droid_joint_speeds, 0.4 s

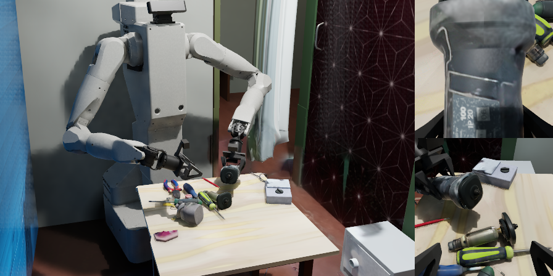R joints -9 -31 23 100 -11 -18 62, 509 -54 167, 11 90 -41, 99 -13 -2, 89. L joints 5 61 -47 -117 53 27 -9, 432 164 73, 52 -48 -71, -64 -77 5, 64. Camera 1925 -765 881, -83 45 -34, 48 88 0

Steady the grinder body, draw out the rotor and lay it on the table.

[-0.42, 0.11, 0.32, -0.39, 0.01, 0.29, 0.53, 0.01, 0.22, 0.15, -0.14, 0.16, -0.39, -0.24, 0.87, 0.75]
